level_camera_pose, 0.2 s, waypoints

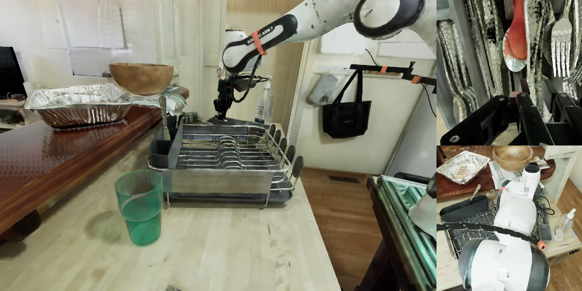R 29 277 931, -8 99 9, -55 3 -84, 19. Camera 374, 2 42 91, 100 -4 0
R507569483492599509445503416019

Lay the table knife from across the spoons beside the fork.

R506570483490599506447500415019
